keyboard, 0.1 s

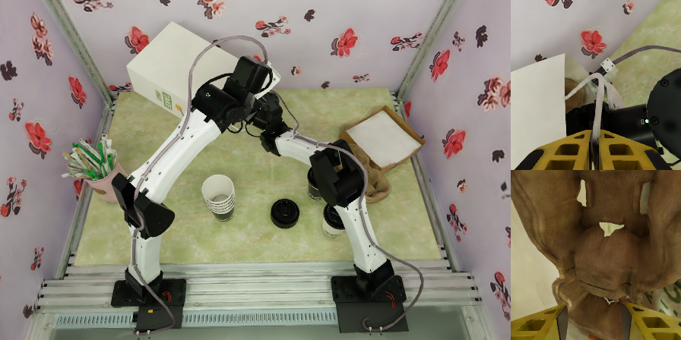R -125 707 678, -88 -15 45, -15 99 4, 36. L -26 616 606, 8 57 82, 67 57 -47, 4. Camera 965, 0 86 51, 100 0 0

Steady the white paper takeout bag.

R> d7 r2 s7 i1 L> x4
